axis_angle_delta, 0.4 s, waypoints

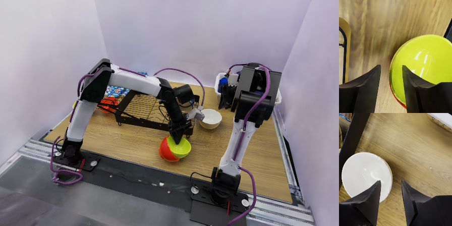R 411 -280 111, 47 47 -75, 51 -84 -20, 34. L 191 -106 52, -20 -48 -85, -90 -26 35, 36. Camera -330 -207 652, 74 20 -65, 27 -96 0

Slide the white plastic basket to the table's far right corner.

right position: 0.0 0.0 0.0; rotation: 0.05 0.62 -0.78 0.8; gripper: 3.6
left position: 0.0 0.0 0.0; rotation: -0.83 -0.55 0.07 0.5; gripper: 0.0
